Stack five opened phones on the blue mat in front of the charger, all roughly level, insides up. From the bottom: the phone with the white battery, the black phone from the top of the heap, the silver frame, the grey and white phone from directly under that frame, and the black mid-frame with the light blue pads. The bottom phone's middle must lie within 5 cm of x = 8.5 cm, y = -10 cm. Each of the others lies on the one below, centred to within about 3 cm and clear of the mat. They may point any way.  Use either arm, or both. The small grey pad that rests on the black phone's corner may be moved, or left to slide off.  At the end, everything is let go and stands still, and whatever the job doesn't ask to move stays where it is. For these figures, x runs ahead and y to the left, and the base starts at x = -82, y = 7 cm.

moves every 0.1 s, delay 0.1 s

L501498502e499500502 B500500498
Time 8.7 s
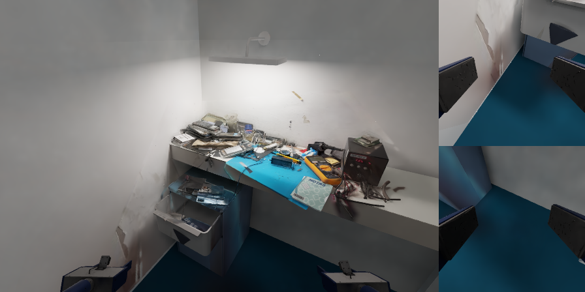C528 R600691364503566575600497498086e599641234 L404689371501565576600501498087e396641240 E500528

R502502500 L501491507500500499500e496499509
R502502500 L504484512499500497500e492498517
L507475518498501495500e489496526
L512469520497502494500e486494532
L516462520495504494500e483491539
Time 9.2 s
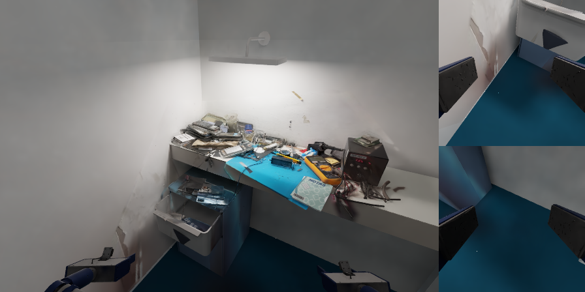C528 R600691364503566575600497499086e599641234 L408683375506568573600494497087e393640248 E500528

L520456517494506494500e481487543
L523452511494507495500e480482544
L523448504493509497500e478477546
L521448494491511499500e477472546
L518448485490513502500e477467546
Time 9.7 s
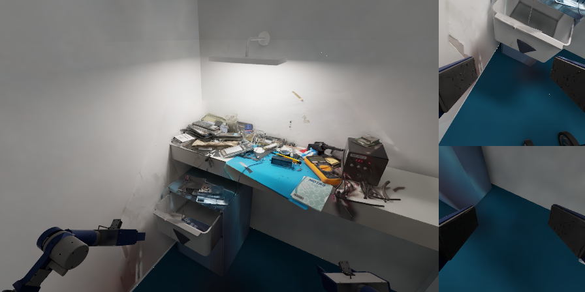C528 R600691364503566575600497499086e599641234 L420660378522577560598483486087e383631270 E500528

L511450477490514505500e477464542
L503451469489514508500e478460539
L493454463489514511500e478458534
L484458460490513513500e479457528
L477462461492512514500e480459522
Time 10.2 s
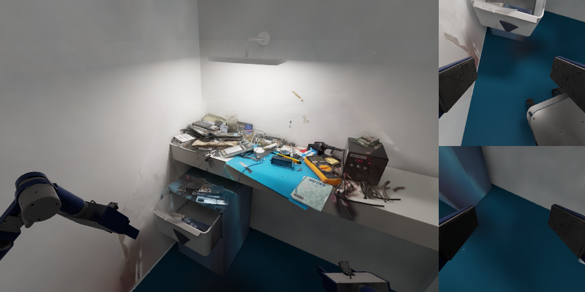C528 R600691364503566575600497499086e599641234 L423636361523591535593490464087e372611290 E500528

L471465462493511516500e482461518
L468469466493509516500e485464514
L468472471494507514500e488469510
L472476477496506512500e489475506
L479482484498504509500e492481504
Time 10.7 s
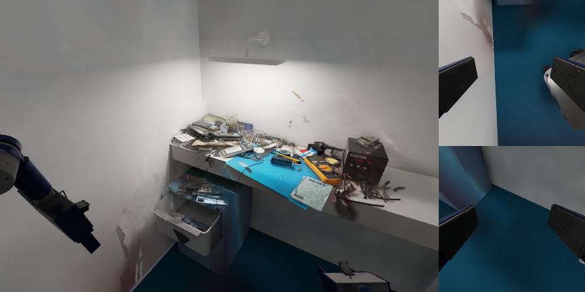C528 R600691364503566575600497499086e599641234 L407620342502598520585509448087e364593299 E500528

L487488491499502505500e495489502
L494495497e498496501
L499498501
L500499502
L499499501
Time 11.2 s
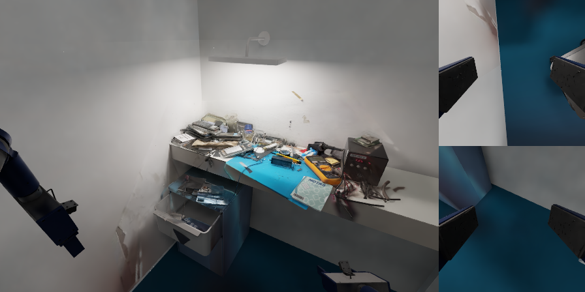C528 R600691364503566575600497499086e599641234 L403616338496598518583513445087e362589300 E500528

L499498501
L499498502
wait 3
B505500495
B510500490
B515501487
B518501484
B519501483
B519501483
B519501483
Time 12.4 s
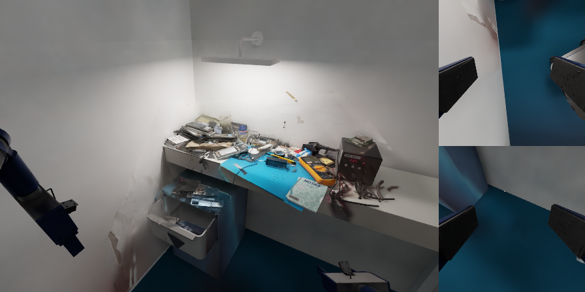C528 R600692369503566575600497499086e600643238 L403617342496598518583514446087e362590303 E500528

B519501483
B519501483
B519501483
B519501482
B518501482
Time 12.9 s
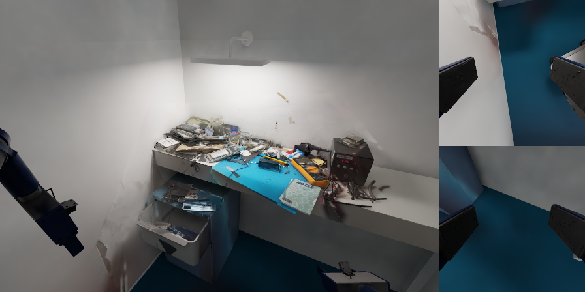C528 R604693368503566575600497499086e603644238 L406619342496598518583514446087e366591303 E500528

B518501483
B518501483
B519501483
B519500483
B519500482
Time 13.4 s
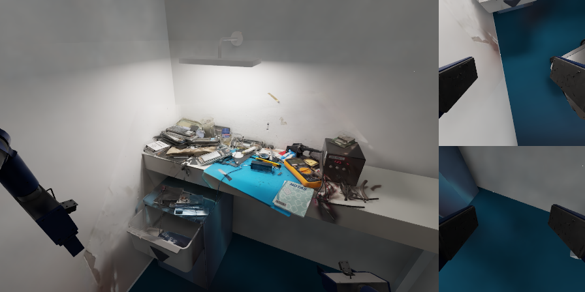C527 R601688371502566575600497500086e603638240 L404613341495598518584514447087e364585302 E500528

B519500482
B519500482
B519500483
B519500483
B519500483
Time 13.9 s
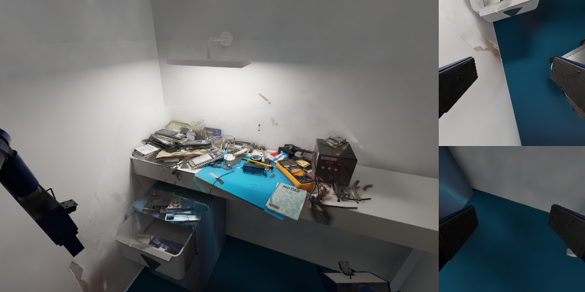C527 R602689367502566575600497499086e603640237 L405614340496598518583514446087e365587301 E500528

B519500483
B519500483
B519500483
B519499483
B519499483
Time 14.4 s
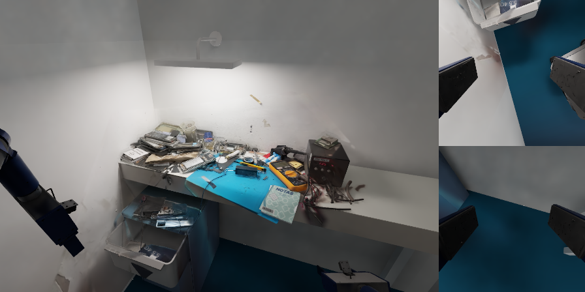C528 R601691368502566575600497500086e602641238 L404616339495598518584514447087e364588300 E500528

B519499482
B519500482
B519500482
B519501483
B519502483
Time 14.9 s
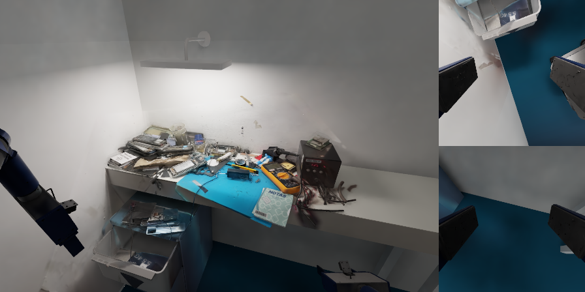C528 R602688362503566575600497499086e602638231 L405613335496598518583514446087e364586296 E500528

B519504483
B518504483
B518505483
B518505483
B518505482
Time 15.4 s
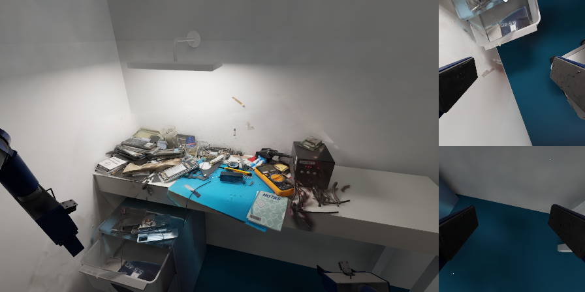C528 R599690366503566575600497499086e599640236 L402615340496598518583514446087e361587301 E500528

B518505482
B518505483
B518505483
B518505483
B519505482
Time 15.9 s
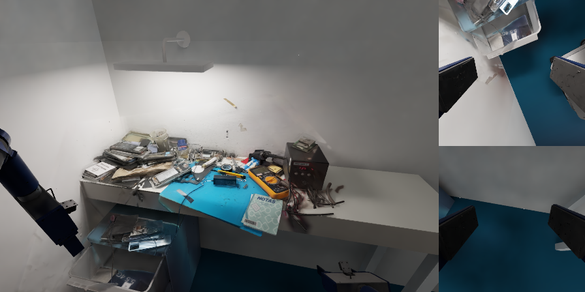C528 R600690367502566575600497500086e601640236 L403615339496598518583514446087e363587300 E500528

B519505482
B519505483
B518505483
B518504483
B518504483
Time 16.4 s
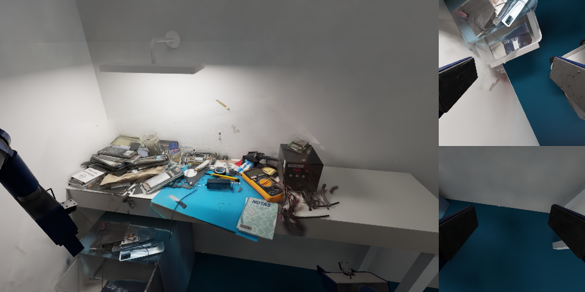C528 R601689369502566575600497500086e601639238 L403614341496598518583514446087e363586302 E500528

B518504482
B519505482
B519505482
B519505483
B519505483
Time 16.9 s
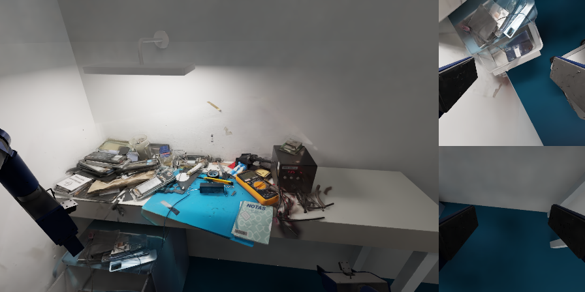C528 R601689367502566575600497500086e601640237 L403614340496598518583514446087e363587301 E500528

B518504483
B518504483
B518504483
B518505483
B518505483
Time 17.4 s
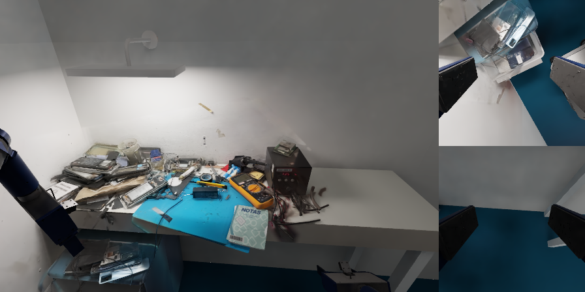C528 R603689366503566575600497499086e603640236 L406614340496598518583514446087e365587302 E500528

B519505482
B519505482
B519505482
B518506483
B517507483
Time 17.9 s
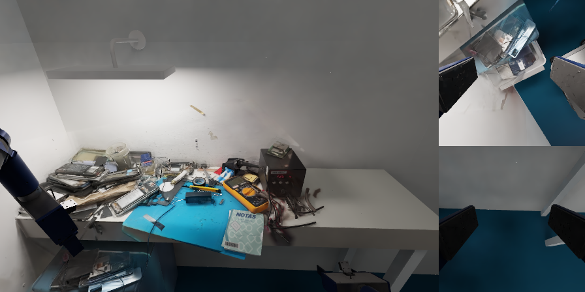C528 R601691363503566575600497499086e600641233 L403616337496598518583514446087e363588299 E500528

B517508483
B517508483
B517509482
B517509482
B517509483
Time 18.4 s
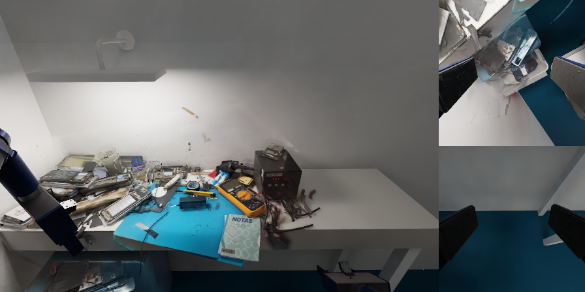C528 R603691367502566575600497500086e604641237 L406616338495598518584514447087e366588299 E500528

B516509483
B516509483
B516509483
B516509483
B517509483
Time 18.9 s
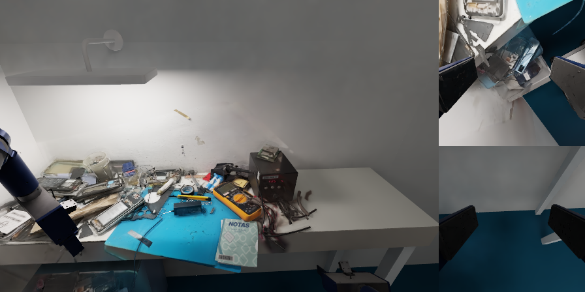C528 R601690365502566575600497499086e602641235 L404615338496598518583514446087e364588299 E500528

B517509483
B517509482
B517509482
B517509482
B517509483
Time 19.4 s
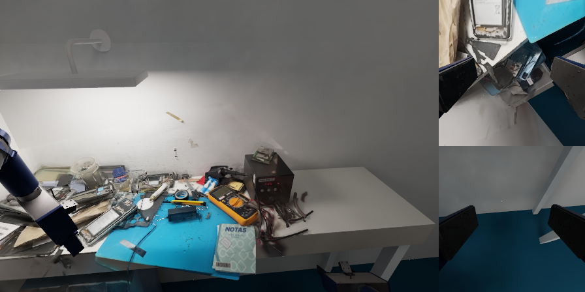C528 R601691368503566575600497499086e601642237 L403616341496598518583514446087e363589302 E500528

B516509483
B516509483
B516509483
B517509482
B517509483
